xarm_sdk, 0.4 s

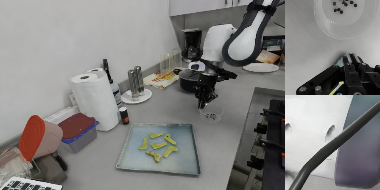R 437 6 101, 10 16 -98, -88 48 -1, 7. Camera 251 594 488, 60 -66 -45, -77 -62 -13
arm.set_servo_cartesian([437.2, 6.5, 101.4, -179.4, 11.1, -118.7])
arm.set_gripper_position(63)

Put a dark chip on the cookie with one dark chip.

arm.set_servo_cartesian([459.4, 70.5, 95.3, -179.2, 5.5, -104.9])
arm.set_gripper_position(0)
